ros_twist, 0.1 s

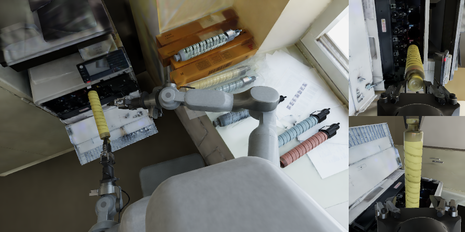R 519 198 58, 29 86 -42, -7 46 88, 76. L 370 268 17, 100 -9 0, 0 0 100, 33. Camera 113 3 839, 34 -9 -94, -26 -97 0

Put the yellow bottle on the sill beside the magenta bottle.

right_twist: {linear: {x: 0.053, y: 0.130, z: -0.042}, angular: {x: 0.06, y: 0.01, z: 0.05}}
right_gripper: {position: 0.076}
left_twist: {linear: {x: 0.000, y: 0.000, z: 0.000}, angular: {x: 0.00, y: 0.00, z: 0.00}}
left_gripper: {position: 0.000}
